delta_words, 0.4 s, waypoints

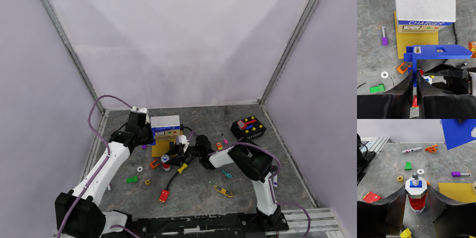R -70 773 407, -99 0 -12, -12 2 99, 41. L -142 674 466, 15 71 69, 97 -24 3, 6. Camera 893, -1 76 66, 100 2 0

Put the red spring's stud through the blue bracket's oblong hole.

R left 1 down 2 away 7 tipnear 1 close 41 L right 0 close 6
